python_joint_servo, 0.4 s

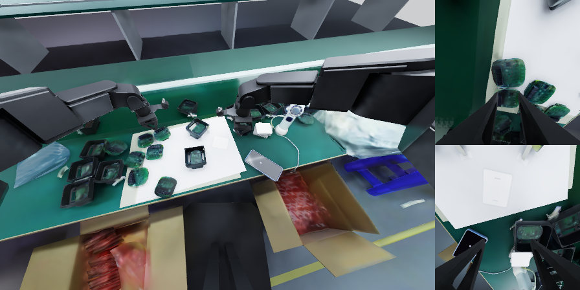R joints -75 21 102 -75 -68 31 66, 571 -72 104, -1 1 -100, 100 -1 -1, 81. L joints 62 -46 -81 65 62 -40 -66, 592 335 85, 0 -1 -100, -87 -49 1, 35. Torso joints 40. Base. Camera 220 28 551, 49 0 -87, 0 -100 0
right.servo_j([-1.306, 0.369, 1.784, -1.301, -1.195, 0.535, 1.145])
right.gripper.move(0.081)
left.servo_j([1.085, -0.808, -1.410, 1.127, 1.086, -0.693, -1.154])
left.gripper.move(0.035)
torso.move(0.040)
base.move(0.000, 0.000, 0.000)

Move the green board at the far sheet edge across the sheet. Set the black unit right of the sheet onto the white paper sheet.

right.servo_j([-1.312, 0.399, 1.799, -1.239, -1.142, 0.638, 1.080])
right.gripper.move(0.082)
left.servo_j([1.095, -0.770, -1.422, 1.030, 1.043, -0.764, -1.102])
left.gripper.move(0.036)
